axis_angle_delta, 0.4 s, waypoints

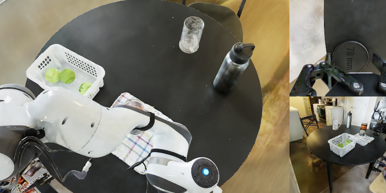R 485 -414 17, -3 2 -100, 63 78 -1, 87. Camera 332 -373 950, 34 29 -89, 64 -76 0

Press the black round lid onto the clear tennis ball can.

position: 0.6 -0.6 -1.3; rotation: -0.52 -0.83 -0.20 1.6; gripper: 8.4
